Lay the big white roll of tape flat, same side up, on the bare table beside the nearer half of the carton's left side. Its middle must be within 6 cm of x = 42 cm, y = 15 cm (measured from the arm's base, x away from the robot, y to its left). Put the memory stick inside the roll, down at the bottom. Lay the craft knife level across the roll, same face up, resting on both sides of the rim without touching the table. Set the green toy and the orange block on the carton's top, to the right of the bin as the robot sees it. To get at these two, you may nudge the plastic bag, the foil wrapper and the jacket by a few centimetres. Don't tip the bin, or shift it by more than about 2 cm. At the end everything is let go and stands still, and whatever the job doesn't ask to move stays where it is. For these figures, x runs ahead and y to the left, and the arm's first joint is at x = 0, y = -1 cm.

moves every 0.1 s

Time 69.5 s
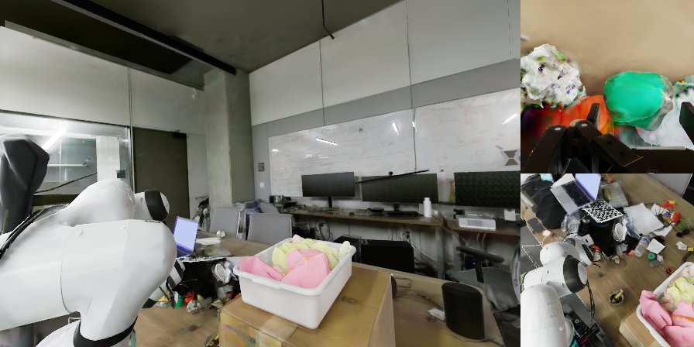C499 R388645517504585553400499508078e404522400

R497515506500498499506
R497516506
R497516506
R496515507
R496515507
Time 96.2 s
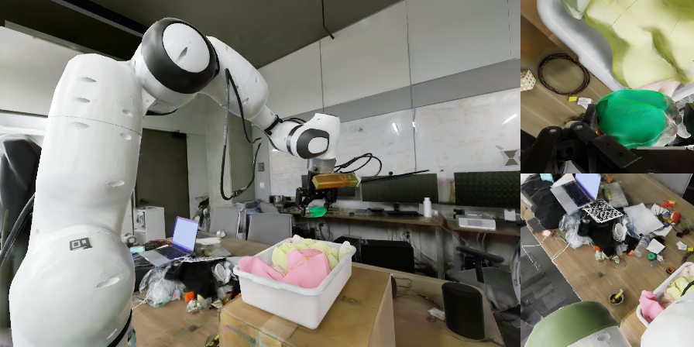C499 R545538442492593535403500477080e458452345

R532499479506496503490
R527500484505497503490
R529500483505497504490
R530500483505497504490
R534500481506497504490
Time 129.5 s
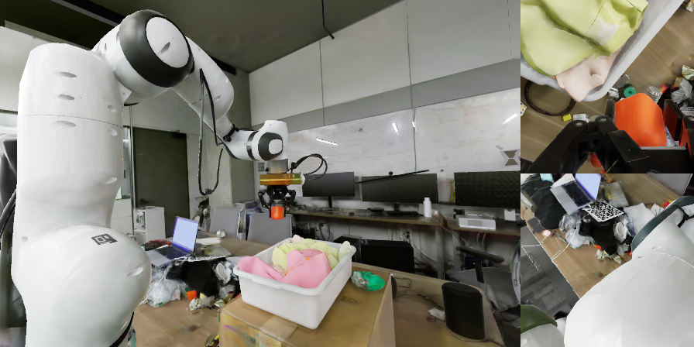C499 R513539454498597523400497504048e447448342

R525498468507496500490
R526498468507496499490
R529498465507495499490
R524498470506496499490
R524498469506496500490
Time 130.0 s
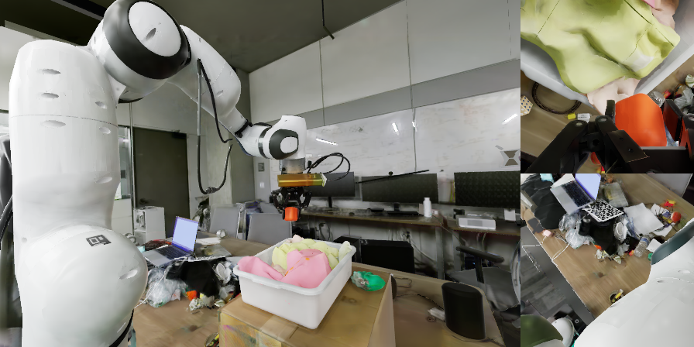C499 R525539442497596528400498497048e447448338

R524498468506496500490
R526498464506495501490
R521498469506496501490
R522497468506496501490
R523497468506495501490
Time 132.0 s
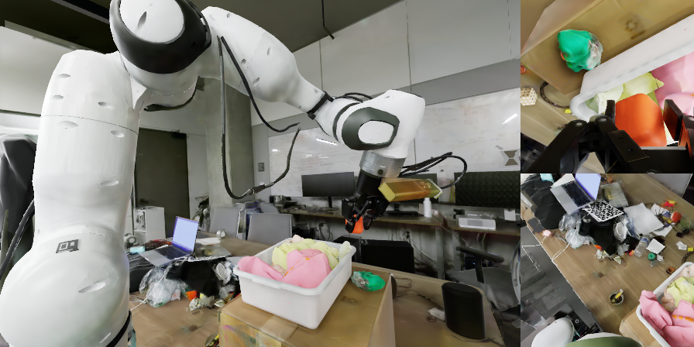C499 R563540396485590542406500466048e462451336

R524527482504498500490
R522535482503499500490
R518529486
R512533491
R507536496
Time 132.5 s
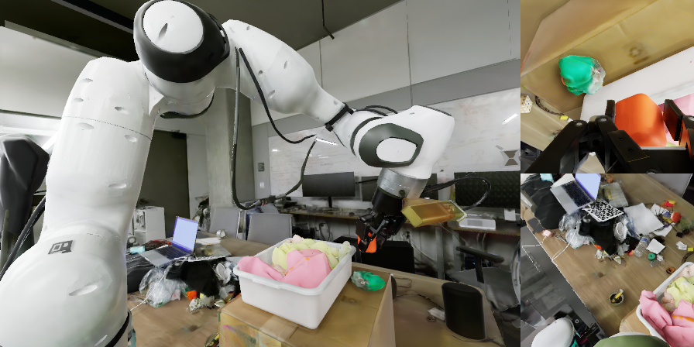C499 R567551390481589542407498463048e468455338

R503542499502502498490
R502538499502502498490
R498541501502502498490
R496542502502503497490
R494546503502503497490
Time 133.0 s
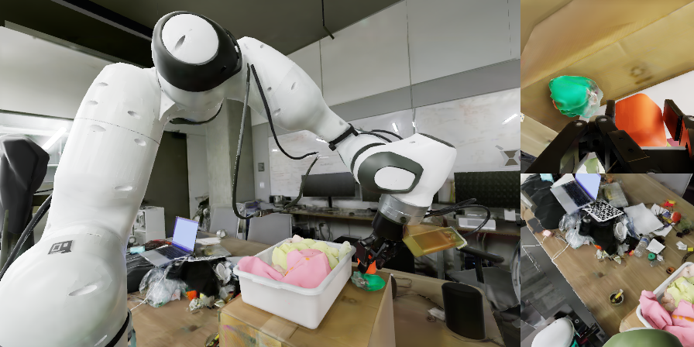C499 R566564391480588542407498462048e472457341

R495538502501503497490
R494535502501503497490
R495530503501503497490
R495527504501503497490
R496524503501503497490
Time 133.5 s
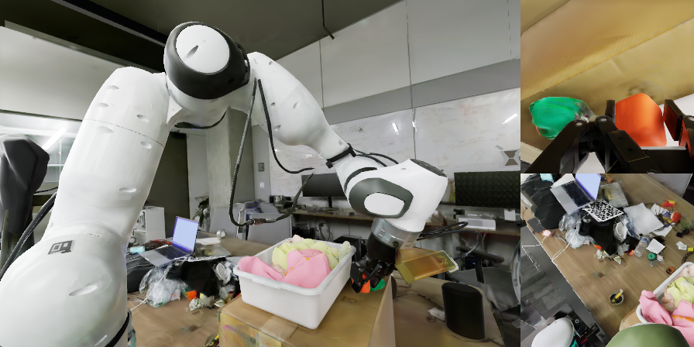C499 R562577392480588543408498462048e474459343

R498517502501503497490
R499515501501503497490
R500512501501503497490
R500512501501503497490
R500513500501503497490
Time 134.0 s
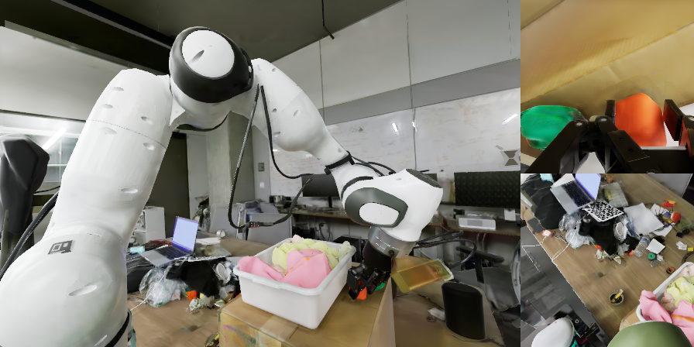C499 R561582394480588543408498462048e475460344

R501511500501503497490
R501512499500503497490
R501512500500503497490
R501510500500503497490
R502508499500503497490
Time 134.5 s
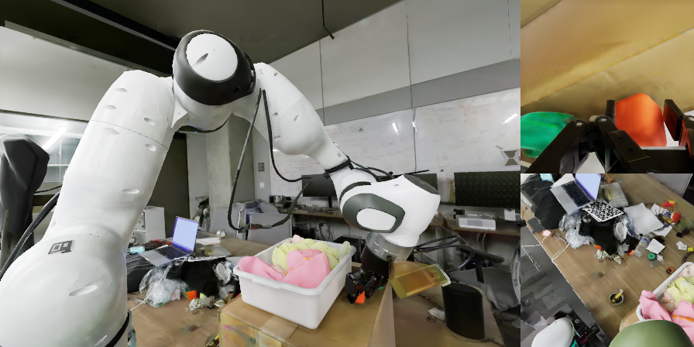C499 R559585394480588543408497462048e476460345

R503506498501503497490
R503504498501503496490
R504503498501504496490
R503503497500504497490
R501502497500503498490
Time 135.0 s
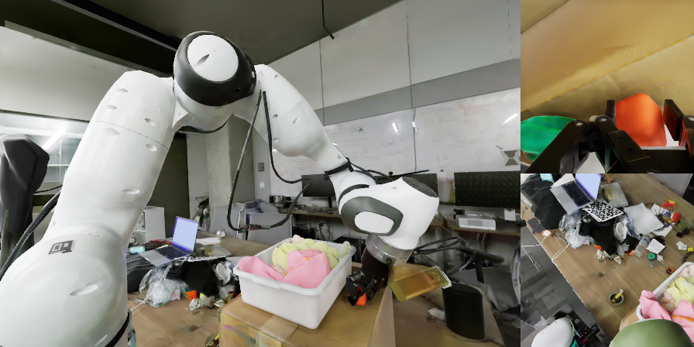C499 R560586394482588544407499464048e476461345

hold
R500498499
R499498499
R499498499
R499498499
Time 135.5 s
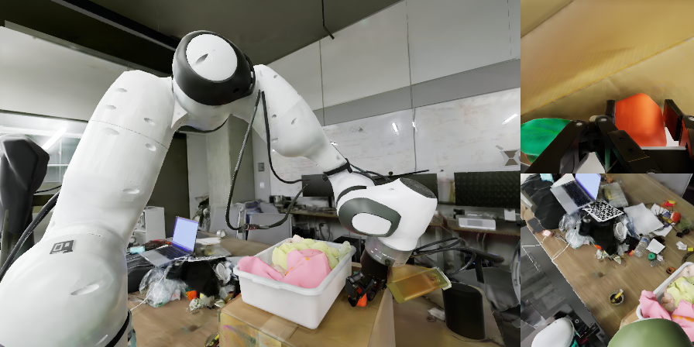C499 R560586394484588544406500465048e476460345

R499498499
hold
hold
hold
hold
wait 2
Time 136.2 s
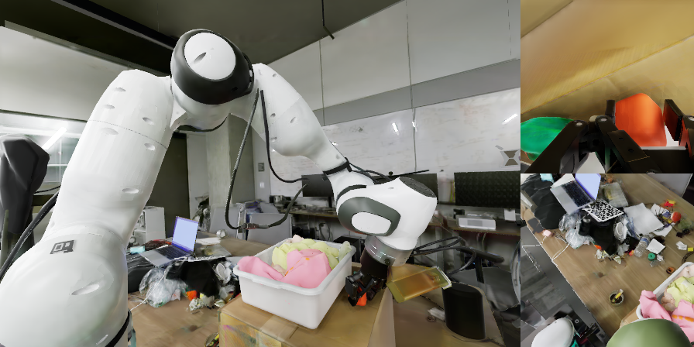C499 R560586394484588544406501465048e475460345

R500500500500499500518
R500500500500499500518
R500500500500500500518
R500500500500500500513
R500500500500500500505
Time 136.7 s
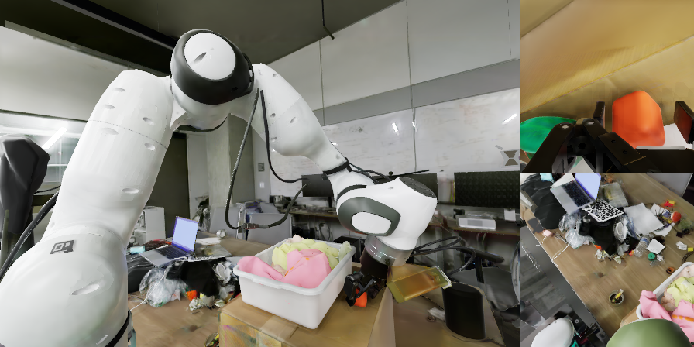C499 R560586394484588544406501465066e475460345

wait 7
R502489495
R504478489
R507461480500500500506
R508448473499500501506
R509440469499500502513
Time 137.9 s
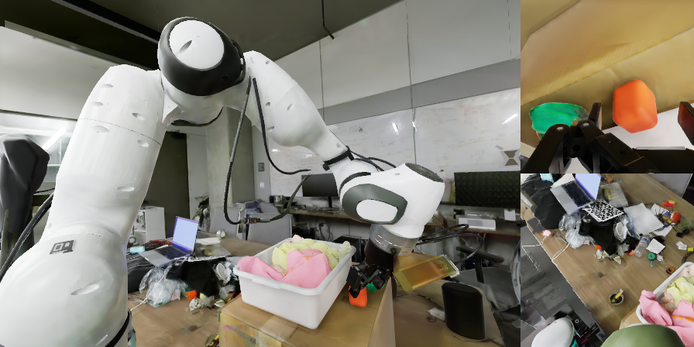C499 R562577390485588545407503464073e472457341

R510437468499500502510
R509444470499501502513
R509452474498501502506
R505470482497501502505
R503485489497500503500
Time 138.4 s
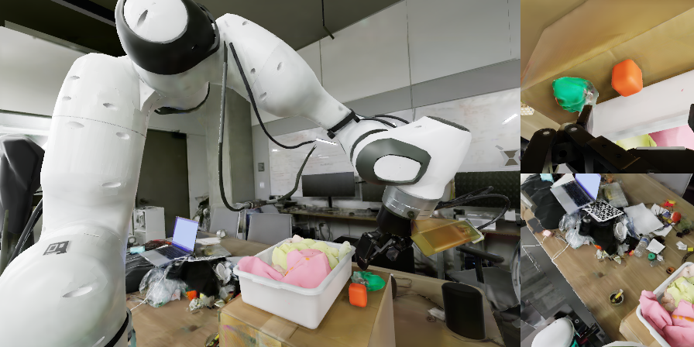C499 R565557381486587547407504464087e466453335

R502497494497500503500
R502502496497500503500
R503503496496501503500
R503503496496501502500
R504502497497501502500
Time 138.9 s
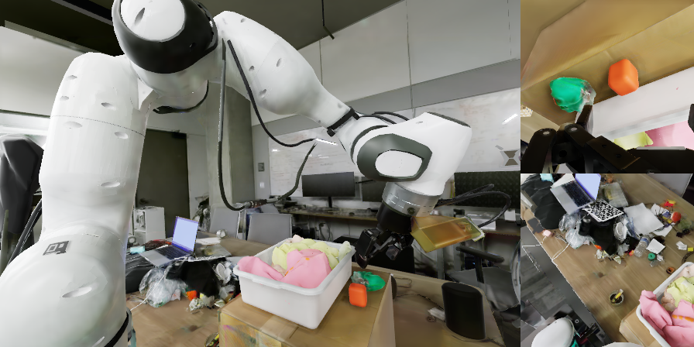C499 R565557380484588545407502464087e466453334

R504502498
R504502499
R503502500
hold
hold
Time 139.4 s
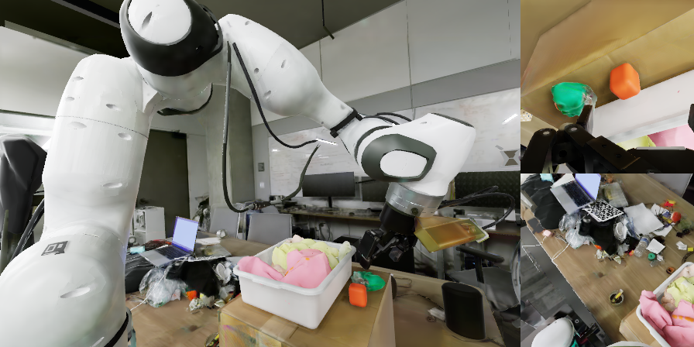C499 R566558380484588544406500465087e467453335

hold
R499498500
R499499500
R499499500
R498499500
R498499500
R498499500
R498499500
R498499500
R498499500
R498499500
R498499500
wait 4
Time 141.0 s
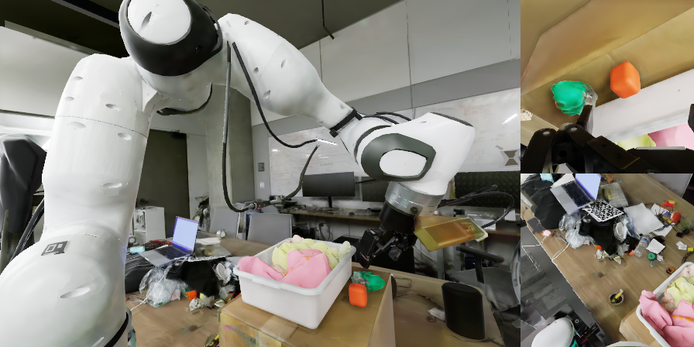C499 R566557380484588544406500465087e467453335

hold
hold
hold
hold
hold
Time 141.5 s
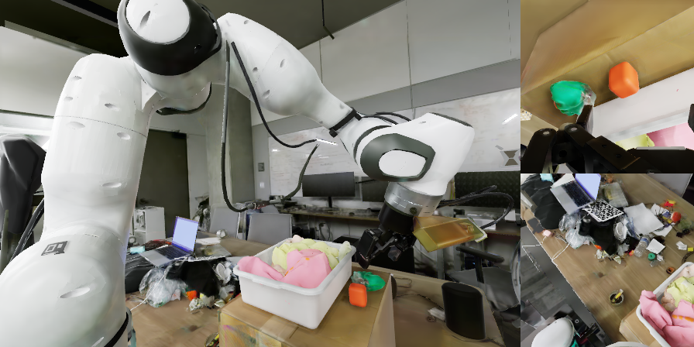C499 R565557380483588544406500465087e467453335

hold
hold
hold
hold
hold
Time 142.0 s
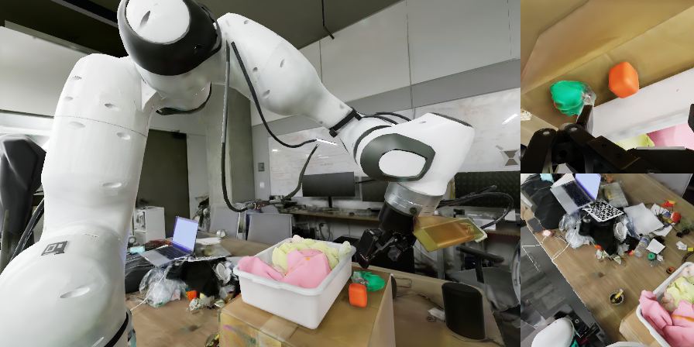C499 R565557380483588544406500465087e467453335

hold
hold
hold
hold
hold
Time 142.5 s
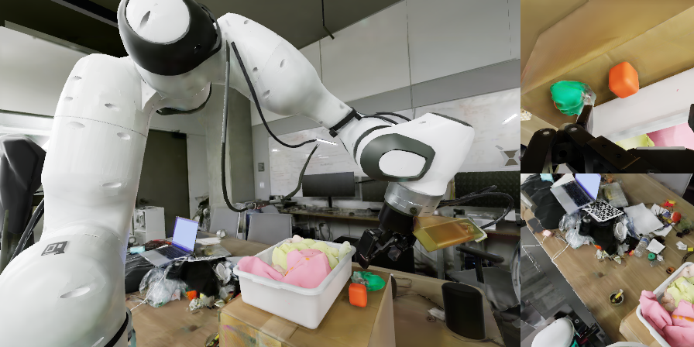C499 R565557380483588544406500465087e467453335

done
